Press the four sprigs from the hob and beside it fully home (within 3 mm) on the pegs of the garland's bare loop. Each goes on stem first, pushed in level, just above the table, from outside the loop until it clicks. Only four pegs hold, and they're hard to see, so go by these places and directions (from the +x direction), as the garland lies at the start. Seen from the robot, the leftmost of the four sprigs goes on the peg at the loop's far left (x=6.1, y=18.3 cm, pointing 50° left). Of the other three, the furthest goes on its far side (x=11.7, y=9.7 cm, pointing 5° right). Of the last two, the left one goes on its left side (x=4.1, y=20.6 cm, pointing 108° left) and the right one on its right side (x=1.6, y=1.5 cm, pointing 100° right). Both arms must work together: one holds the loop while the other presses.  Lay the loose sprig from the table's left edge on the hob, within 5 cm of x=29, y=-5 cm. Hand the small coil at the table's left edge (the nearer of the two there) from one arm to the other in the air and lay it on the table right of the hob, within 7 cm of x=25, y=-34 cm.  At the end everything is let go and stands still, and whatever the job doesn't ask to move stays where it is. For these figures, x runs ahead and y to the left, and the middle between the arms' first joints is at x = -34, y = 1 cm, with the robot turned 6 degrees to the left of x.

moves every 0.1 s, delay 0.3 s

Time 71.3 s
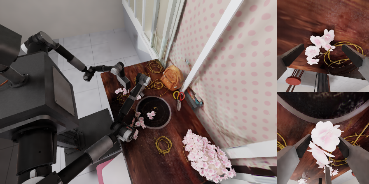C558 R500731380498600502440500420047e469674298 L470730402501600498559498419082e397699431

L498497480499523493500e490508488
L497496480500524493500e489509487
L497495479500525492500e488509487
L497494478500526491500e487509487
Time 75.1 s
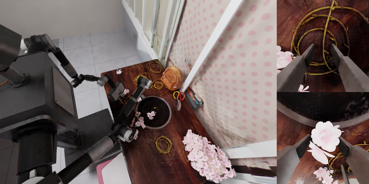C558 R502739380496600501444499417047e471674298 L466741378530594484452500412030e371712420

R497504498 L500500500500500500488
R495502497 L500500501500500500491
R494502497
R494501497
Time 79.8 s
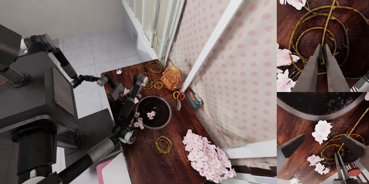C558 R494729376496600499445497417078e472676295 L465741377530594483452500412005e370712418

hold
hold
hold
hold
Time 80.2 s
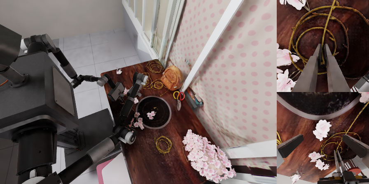C558 R494726377497600500445498417081e473676294 L465741377530594483452500412005e370712418

R501500499e500500500
R506501495500497500500e502501497
R514502489500492500500e504504493
R520503483501489500500e506506488
R524504479501488500500e508508484
R529504474501486499500e509509482
R531504471501484499500e509510480
R532505467500484500500e509510479
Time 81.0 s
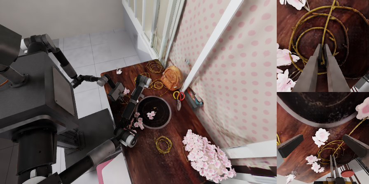C558 R501727371496600500456499410082e475677291 L465741377530594483452500412005e370712418

R532505466500484499500e509509478
R530504466500485499500e508510478
R528504466500486499500e506509479
R525503469500487499500e505508480
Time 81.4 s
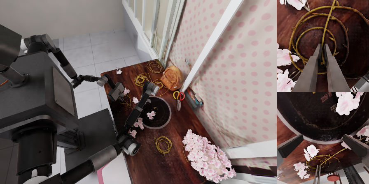C558 R513728359498600501480500402082e478681283 L465741377530594483452500412005e370712418

R520503473500489499500e505507483
R515502479500492499500e503505487
R509501487500496499500e502503493
R503500495e501501497
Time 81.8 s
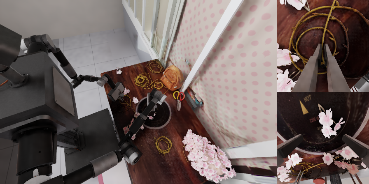C558 R524729346499600500501500400082e481684275 L465741377530594483452500412005e370712418

hold
hold
hold
hold
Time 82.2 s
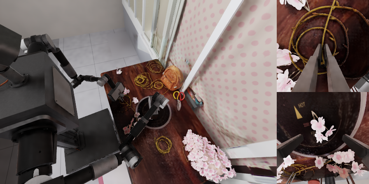C558 R528730341500600500507500400082e482686272 L465741377530594483452500412005e370712418

R501506499499498501493
R502511498499496501493
R502513498
R501513499
R500513499
R500513499
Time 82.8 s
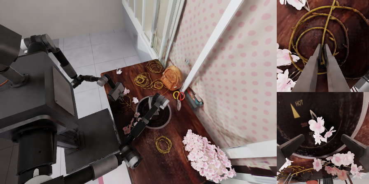C558 R528732341499600500510500400076e482686271 L465741377530594483452500412005e370712418

R500513499
R500513500
R500511500
R499509499
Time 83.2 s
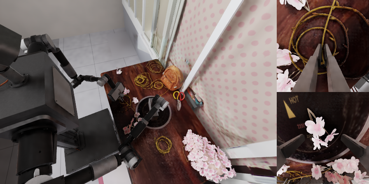C558 R528738341499600500510500401076e481687270 L465741377530594483452500412005e370712418

R500505499499500500492
R500502500499500500492
R500500500500500500483
R500499501500499500483
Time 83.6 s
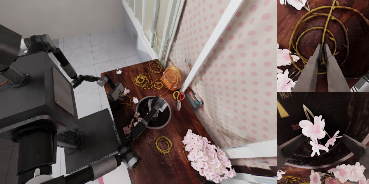C558 R528742341499600500510500401073e480688270 L465741377530594483452500412005e370712418

R500500500500500500483
R500500500500500500483
R500500500500500500483
R500500500500500500492
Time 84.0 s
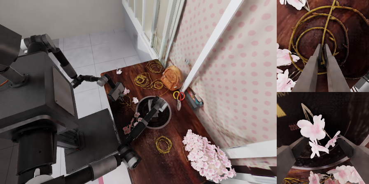C558 R528742340499600499511499401055e480688270 L465741377530594483452500412005e370712418

R500500500500500500492
R500495500500500500492
R500490500
R500488501
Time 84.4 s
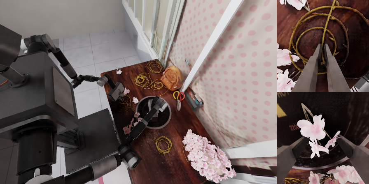C558 R528742340499600499511499401055e480688270 L465741377530594483452500412005e370712418

R500487501
R501487500
R501487500
R500488500
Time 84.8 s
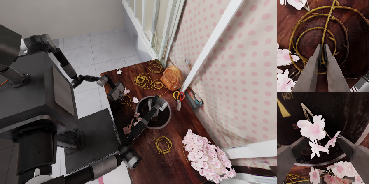C558 R528739340499600498511498401055e481687270 L465741377530594483452500412005e370712418

R500488501
R500488501
R501487500
R501487500e498498505
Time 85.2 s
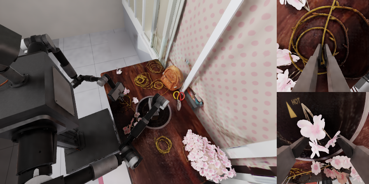C558 R528734340499600498511498401055e482686271 L465741377530594483452500412004e370712418

R501487501e498498506
R499492502
hold
hold
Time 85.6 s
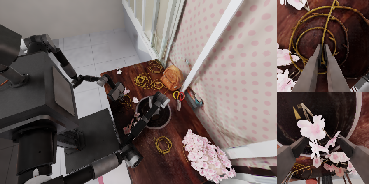C558 R528728340499600498511499401055e483685273 L465741377530594483452500412004e370712418

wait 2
R496501499500497500490e498503498
R486502497500491500490e493509495
R472503493500483500490e487516490
R458504489500476500490e481522486
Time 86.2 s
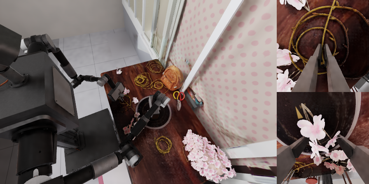C558 R528727341499600499512499401055e482685273 L465741377530594483452500412004e370712418

R448504485500470501490e476526483
R440503482500467501490e472527481
R435502479501465501490e469527479
R434501477501465501490e468525479
